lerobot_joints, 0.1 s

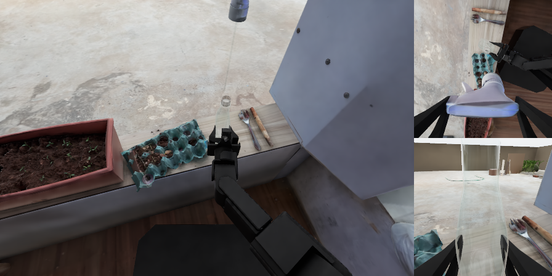R joints -5 -3 37 -70 -12 -37 -13, 569 -37 92, 100 -2 -8, -2 -100 0, 47. L joints 117 -6 -112 70 120 -11 -83, 598 -32 503, 1 0 -100, -93 -38 -1, 80. Torso joints 140. Base. Camera 218 25 624, 51 -1 -86, 0 -100 1
{"right_j1.pos": -5.0, "right_j2.pos": -2.6, "right_j3.pos": 37.1, "right_j4.pos": -70.2, "right_j5.pos": -12.2, "right_j6.pos": -36.8, "right_j7.pos": -13.3, "right_grip.pos": 47, "left_j1.pos": 117.0, "left_j2.pos": -5.6, "left_j3.pos": -112.2, "left_j4.pos": 69.6, "left_j5.pos": 120.2, "left_j6.pos": -10.9, "left_j7.pos": -82.8, "left_grip.pos": 80, "t1.pos": 140.0, "forward.pos": 0.0, "left.pos": 0.0, "turn_left.pos": 0.0}

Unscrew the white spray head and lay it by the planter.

{"right_j1.pos": -5.0, "right_j2.pos": -2.6, "right_j3.pos": 37.1, "right_j4.pos": -70.2, "right_j5.pos": -12.2, "right_j6.pos": -36.8, "right_j7.pos": -13.3, "right_grip.pos": 87, "left_j1.pos": 116.9, "left_j2.pos": -8.9, "left_j3.pos": -112.2, "left_j4.pos": 74.5, "left_j5.pos": 120.2, "left_j6.pos": -5.3, "left_j7.pos": -78.2, "left_grip.pos": 39, "t1.pos": 140.0, "forward.pos": 0.0, "left.pos": 0.0, "turn_left.pos": -0.1}
